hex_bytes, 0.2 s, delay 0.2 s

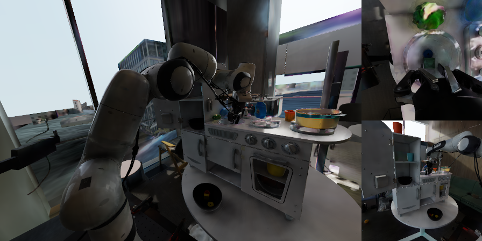R 309 244 737, -12 97 20, 82 -2 58, 52. Camera 681, -3 24 97, 99 11 0

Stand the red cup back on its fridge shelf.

86A6B865B7737576FB655
